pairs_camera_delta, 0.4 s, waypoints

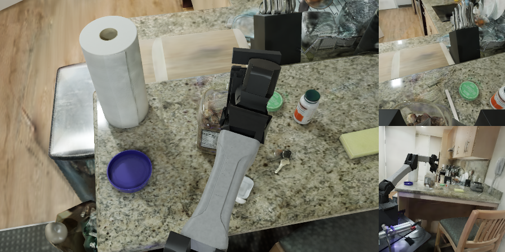R 129 -67 816, 9 -46 88, 99 10 -5, 33. Camera 817, 1 -56 -83

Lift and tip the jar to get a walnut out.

position x=+6 y=+13 z=+20 rotation rx=-2.2 ry=+1.0 rz=+1.8 grip=-1
